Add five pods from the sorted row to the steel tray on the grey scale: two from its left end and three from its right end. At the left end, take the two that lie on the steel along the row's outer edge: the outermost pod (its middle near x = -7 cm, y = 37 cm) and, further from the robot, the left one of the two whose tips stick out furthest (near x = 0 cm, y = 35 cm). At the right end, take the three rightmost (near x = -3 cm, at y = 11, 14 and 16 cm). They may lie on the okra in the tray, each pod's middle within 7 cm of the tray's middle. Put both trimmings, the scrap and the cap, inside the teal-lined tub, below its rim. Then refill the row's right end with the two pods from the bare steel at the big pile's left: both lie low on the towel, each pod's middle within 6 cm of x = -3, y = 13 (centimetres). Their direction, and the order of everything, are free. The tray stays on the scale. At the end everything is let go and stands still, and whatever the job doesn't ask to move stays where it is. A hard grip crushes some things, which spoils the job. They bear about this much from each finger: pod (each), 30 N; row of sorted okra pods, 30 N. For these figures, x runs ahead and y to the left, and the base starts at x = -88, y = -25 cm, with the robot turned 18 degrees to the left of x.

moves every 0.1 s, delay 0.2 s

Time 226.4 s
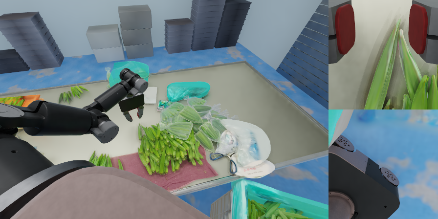C548 R640700190500600500513501401106e592623166 L447695405491598518591500541059e433601331 E530548

hold
hold
L500500500500500500507
hold
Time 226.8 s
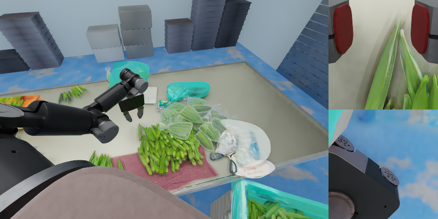C548 R640700190500600500513501401106e592623166 L447696405491598518591501541060e433601331 E530548

hold
L500500500500500500509
hold
hold
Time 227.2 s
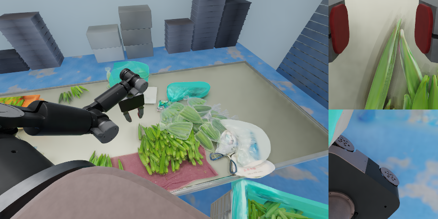C548 R640700190500600500513501401106e592623166 L447696405491598518591501541055e433601331 E530548

L500500500500500500505
L500500500500500500508
hold
hold
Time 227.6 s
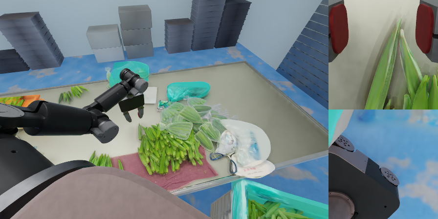C548 R640700190500600500513501401106e592623166 L447696405491598518591501541056e433601331 E530548

L499500500500500500507
hold
hold
hold
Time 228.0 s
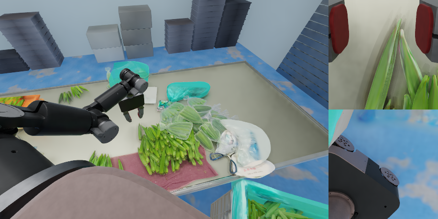C548 R640700190500600500513501401106e592623166 L447696405491598518591501541052e433601331 E530548

L500500500500500500507
hold
hold
L500500500500500500507
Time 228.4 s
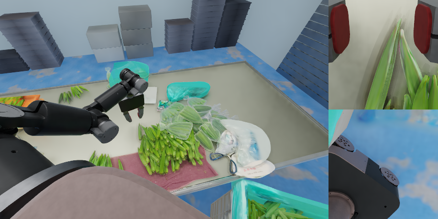C548 R640700190500600500513501401106e592623166 L447696405491598518591501541051e433601331 E530548

hold
hold
hold
L500500500500500500507
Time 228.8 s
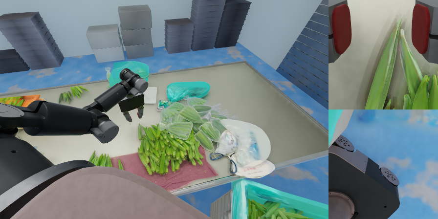C548 R640700190500600500513501401106e592623166 L447696405491598518591501541051e433601331 E530548

hold
hold
L500501500500500500505
L500500500500500500506
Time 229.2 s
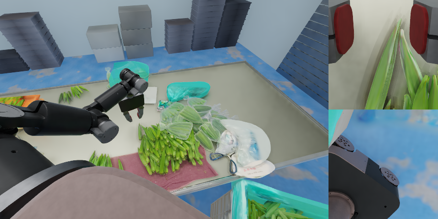C548 R640700190500600500513501401106e592623166 L447696405491598518591500541057e433601331 E530548

hold
hold
L500500500500500500508
hold
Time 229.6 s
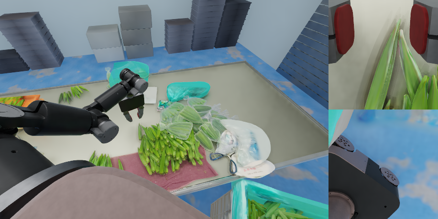C548 R640700190500600500513501401106e592623166 L447696405491598518591500541059e433601331 E530548

hold
hold
L500501499500500500506
hold
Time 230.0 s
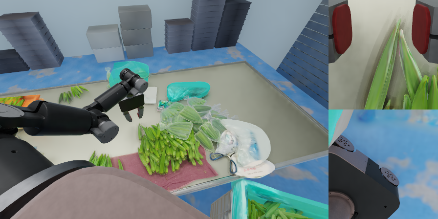C548 R640700190500600500513501401106e592623166 L447696405491598518591500541060e433601331 E530548

hold
L500499501500500500509
L500500500
hold
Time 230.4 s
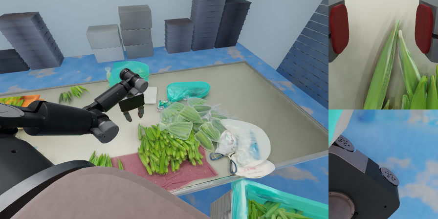C548 R640700190500600500513501401106e592623166 L448696405491598519591500541060e433601331 E530548

hold
L500500500500500500506
hold
hold
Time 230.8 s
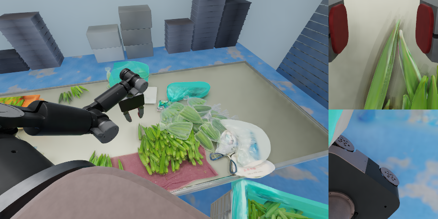C548 R640700190500600500513501401106e592623166 L448695405491598519591500541057e433601331 E530548

L500500500500500500508
hold
hold
hold
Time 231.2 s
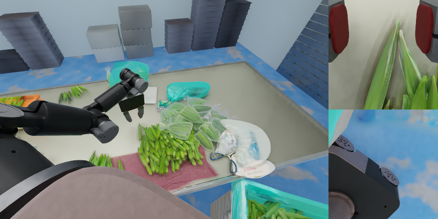C548 R640700190500600500513501401106e592623166 L448695405491598519591500541052e433601331 E530548

L500500500500500500506
hold
L501505503501506500500
L503510505502511501505
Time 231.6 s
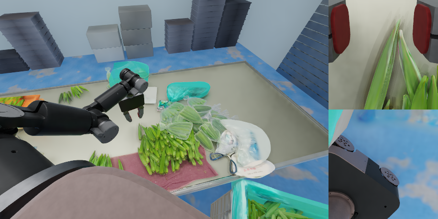C548 R640700190500600500513501401106e592623166 L448695405491598519591500541051e433602330 E530548

L504516507502516501500
L506520509502521501500
L504520508502519501496
L503518506502517501500
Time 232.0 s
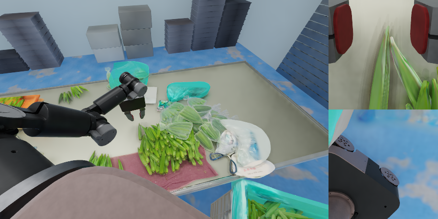C548 R640700190500600500513501401106e592623166 L450701409496597524598500517049e430603329 E530548

L501515503501509500511
L500513501
L500511500500500500507
L500511499500500500505
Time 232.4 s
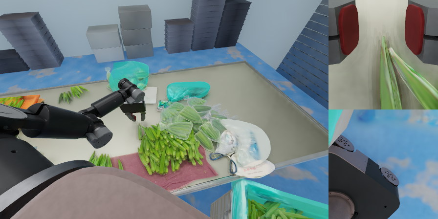C548 R640700190500600500513501401106e592623166 L451708411499597526600500503049e428605329 E530548

L499511499
L499510500
L494506499500500501509
L488502498
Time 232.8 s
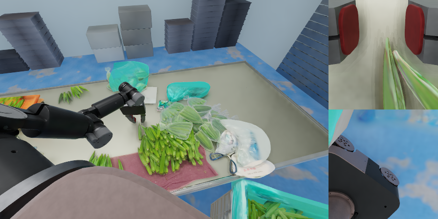C548 R640700190500600501513501401106e592623166 L450713411499597526600500503052e427605329 E530548

L485500497
L483500497500500500506
L485500497500500500505
L486500497
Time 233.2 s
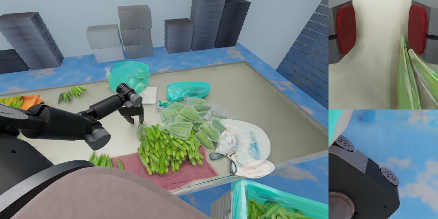C548 R640700190500600500513501401106e592623166 L446713410499597526600501502052e425607328 E530548

L495493499498496499500
L503485501496492499510
L509485488493488499500
L513488473491485498500
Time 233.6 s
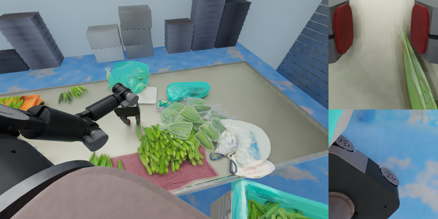C548 R640700190500600500513501401106e592623166 L441710409497597522600501509051e424606328 E530548

L515494466491486498506
L513499468493489498505
L509500477495492498500
L506500485497495499500
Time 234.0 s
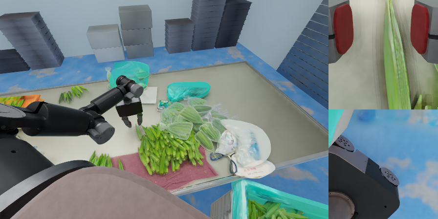C548 R640700190500600500513501401106e592623166 L447707396497599510596500529046e429603330 E530548

L502500493499498500508
L501501498
hold
L500500500500500500505
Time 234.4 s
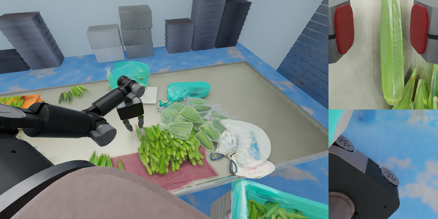C548 R640700190500600500513501401106e592623166 L449707392497600507594500533042e430604329 E530548

L500500500500499500506
hold
hold
L500500500500500500509
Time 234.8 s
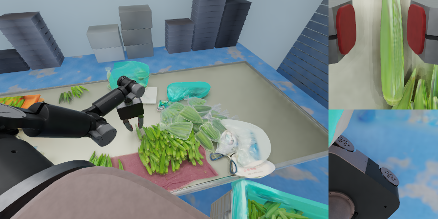C548 R640700190500600500513501401106e592623166 L449707392497600507594500534043e431604329 E530548

hold
hold
L500500500500500500506
hold
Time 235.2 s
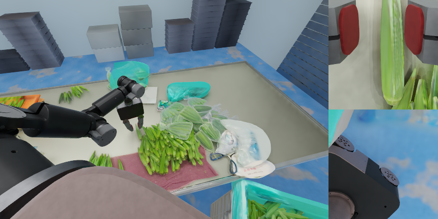C548 R640700190500600500513501401106e592623166 L449707392497600507594500534049e431604329 E530548

hold
hold
L500500500500500500509
hold
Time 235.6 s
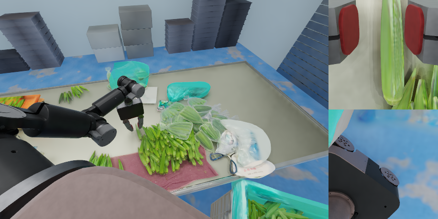C548 R640700190500600500513501401106e592623166 L449707392497600507594501534052e431604329 E530548

hold
L500500500500500500506
L500500500500500500506
hold
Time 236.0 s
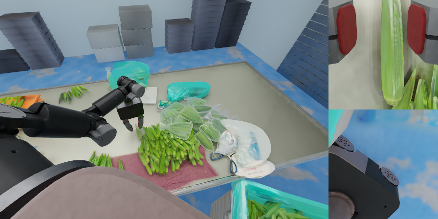C548 R640700190500600500513501401106e592623166 L449707392497600507594501534052e431604329 E530548

hold
L501500500500500500509
hold
hold
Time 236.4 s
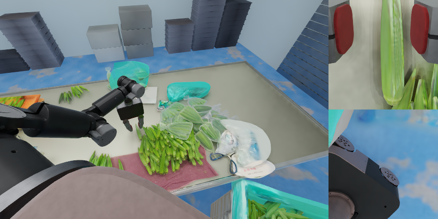C548 R640700190500600500513501401106e592623166 L449707392497600507594501534051e431604329 E530548

L500500500500500500505
L500500500500500500507
hold
hold
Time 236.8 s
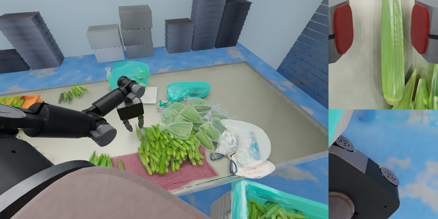C548 R640700190500600500513501401106e592623166 L449707392497600507594501534048e431604329 E530548

L500500500500500500508
hold
hold
L500500500500500500505
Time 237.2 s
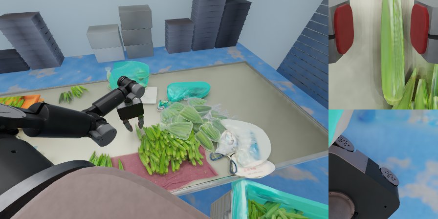C548 R640700190500600500513501401106e592623166 L449707392497600507594501534044e431604329 E530548

L500499500500500500507
hold
hold
L500500500500500500507
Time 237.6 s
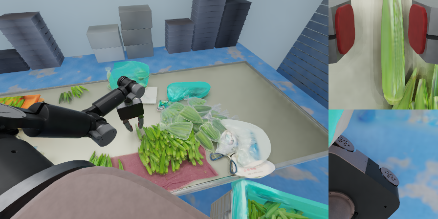C548 R640700190500600500513501401106e592623166 L449707392497600507594501534042e431604329 E530548

hold
hold
hold
L500500500500500500510
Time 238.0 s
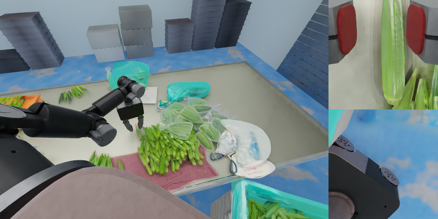C548 R640700190500600500513501401106e592623166 L449707392497600507594501534041e431604329 E530548

hold
hold
L500500500500500500505
L500500500500500500506
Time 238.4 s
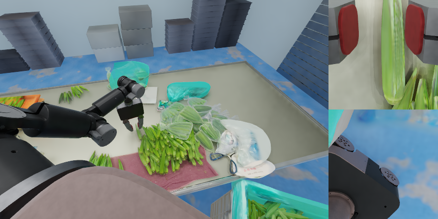C548 R640700190500600500513501401106e592623166 L448707392497600506594501534049e431604329 E530548

hold
hold
L500500500500500500509
hold
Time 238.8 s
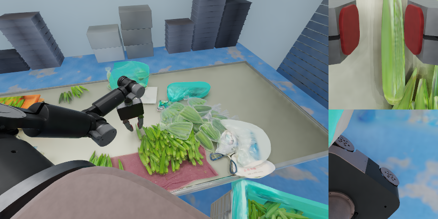C548 R640700190500600500513501401106e592623166 L448707392497600506594501534051e431604329 E530548

hold
hold
L500500500500500500507
hold
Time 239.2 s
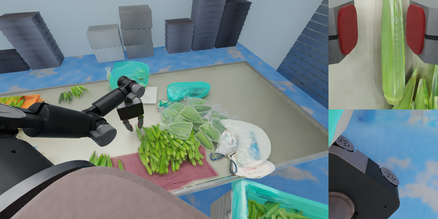C548 R640700190500600500513501401106e592623166 L448707392497600506594501534052e431604329 E530548

hold
L500500500500500500508
hold
hold
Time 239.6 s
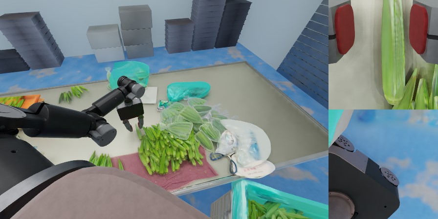C548 R640700190500600500513501401106e592623166 L448707392497600506594501534051e431604329 E530548

L504500496498499499500
L508501492496497498500
L510501492496496498490
L510502492496496499492
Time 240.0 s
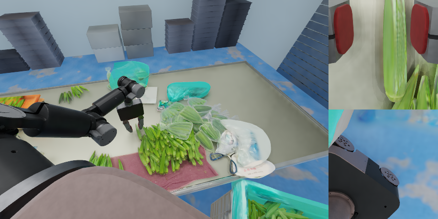C548 R640700190500600500513501401106e592623166 L449708390498600503594501535049e431603329 E530548

L506508495498498499512
L502512500
L500513499
L500511499500500500508
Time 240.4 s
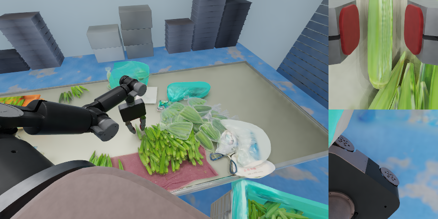C548 R640700190500600501513501401106e592623166 L453710389500600501592500539030e433600331 E530548

L501507500500500500491
L501503501499500500488
L501503501
L500503500
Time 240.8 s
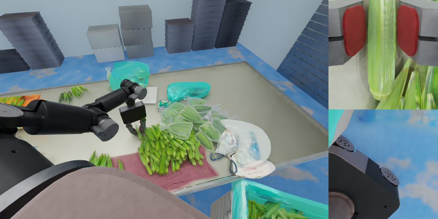C548 R640700190500600501513501401106e592623166 L453715387500600499592500539025e433600332 E530548

L500503499500500500496
L500503500500500500494
L500502500
L500502500500500501507
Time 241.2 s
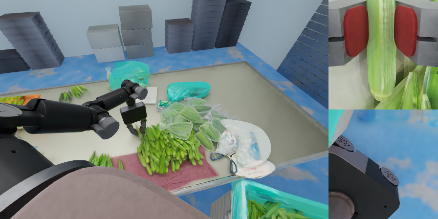C548 R640700190500600501513501401106e592623166 L453716387500600499592500539013e434598333 E530548

hold
hold
hold
hold
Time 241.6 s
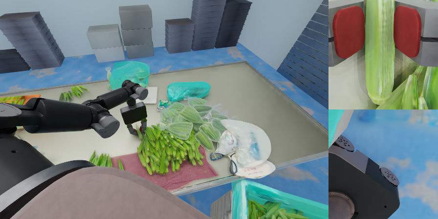C548 R640700190500600501513501401106e592623166 L454716388500600500592500539019e434597334 E530548

L496499504
L493498507
L492498508e496494505
L491497509e496493506
L491494508
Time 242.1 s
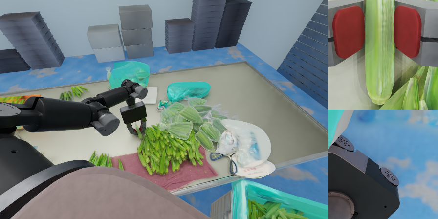C548 R640700190500600501513501401106e592623166 L453715389500600499592500538019e434595335 E530548

L492492507
L495483505e496507495
L497474503e496512492
L499475498501503499500
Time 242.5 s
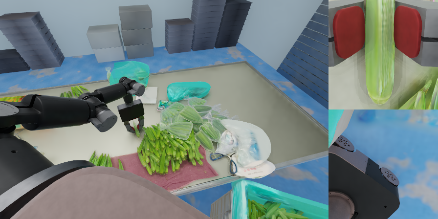C548 R640700190499600500513500401106e592623166 L448711392499600499592502539019e432594337 E530548

L498476493501507499500
L498484491500506500500
L500489493500505500500e500504495
L500495497500503500500
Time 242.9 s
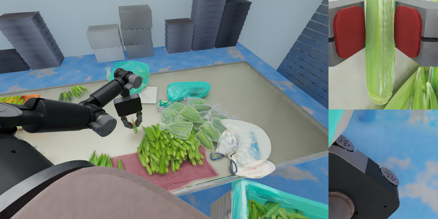C548 R640699190500600501513501401106e592623167 L447700391499600500595500532019e430598333 E530548

hold
hold
hold
hold
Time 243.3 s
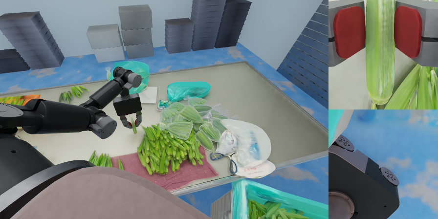C548 R640699190500600501513501401106e592623167 L447698390499600500595501530019e430601332 E530548

L500502492
L499503484
L499506469500499500500
L499506459
L499508447499499499500
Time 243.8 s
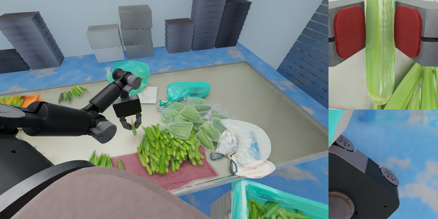C548 R640699190500600501513501401106e592623167 L447699384499600501595501530019e430606325 E530548

L498509441499498499500
L497510440
L498510439500498500500
L499509442
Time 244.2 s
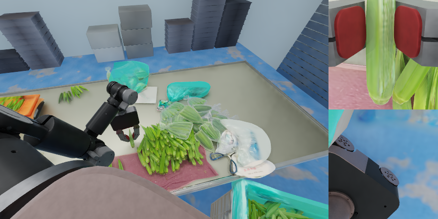C548 R640699190500600501513501401106e592623167 L446702360500600501595500532019e430619306 E530548

L499508443
L499508453499499500500
L499508461
L500509472
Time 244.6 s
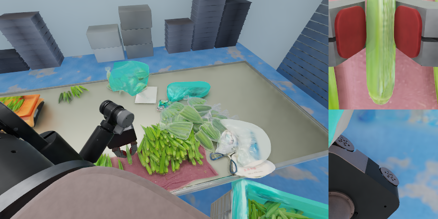C548 R640699190500600501513501401106e592623167 L445705337499600500594501534019e429625285 E530548

L502511480
L502513486
L502515487
L502514489e488502491
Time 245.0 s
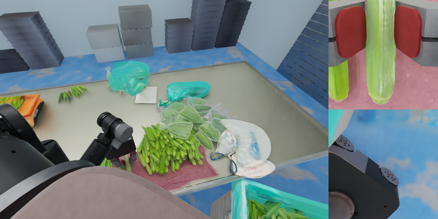C548 R640699190500600501513501401106e592623167 L446709329500600500594500534019e428625275 E530548

L502511492e487502495
L497506496
L495503497
L494502498
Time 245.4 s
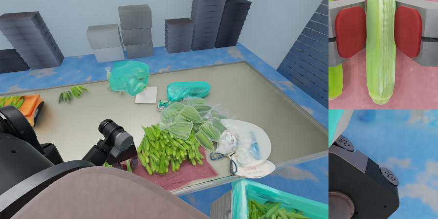C548 R640699190500600501513501401106e592623167 L447713325500600500594500534019e425626272 E530548

L495501498
L497501499
hold
hold
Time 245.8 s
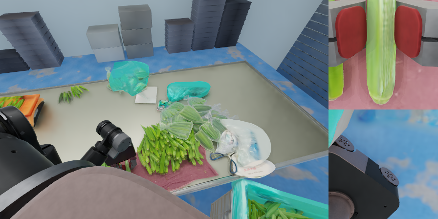C548 R640699190500600501513501401106e592623167 L445713325500600500594500534019e423626271 E530548

hold
hold
L500500500500499500512
L500499500500499500512
L500498500500500500513
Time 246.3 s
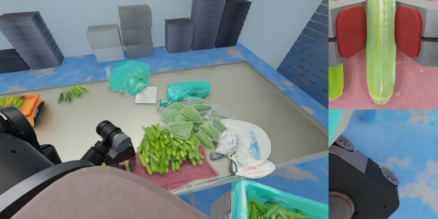C548 R640699190500600501513501401106e592623167 L445713325500600500594499534025e423626271 E530548

L500498500500500500513
hold
L500500500500500500510
hold
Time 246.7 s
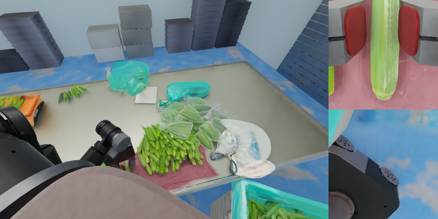C548 R640699190500600501513501401106e592623167 L444713324500600500594500535041e423626271 E530548

hold
L500500500500500500505
L500500500500500500507
hold
